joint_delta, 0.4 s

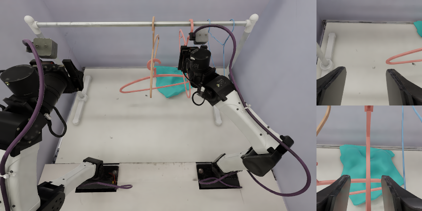R joints 36 83 95 -22 35 6, 393 -124 419, 99 3 -14, 3 -100 0, 35. L joints -14 59 103 -55 -14 -2, 253 290 474, 98 1 -19, 1 -100 0, 44. Camera -105 14 851, 52 -2 -86, -2 -100 2

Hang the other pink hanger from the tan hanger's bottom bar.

R494508492520500495498 L500500500499500500501
